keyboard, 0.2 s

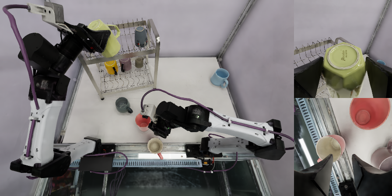R 32 648 194, -61 78 11, 31 11 94, 37. L -176 288 438, 49 -24 84, 83 -15 -53, 78. Camera 848, -2 87 50, 100 2 0

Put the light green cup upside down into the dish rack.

R> a3 f10 s7 i1 q3 l7 L> d3 f6 w36 i1 e2 j1 x41
